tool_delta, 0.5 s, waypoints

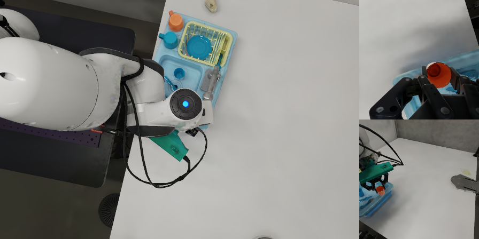R -7 883 42, -7 100 -7, -79 -1 61, 41. Camera 1053, 0 100 6, 100 0 0

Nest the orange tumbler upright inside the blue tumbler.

R351614483505489492459
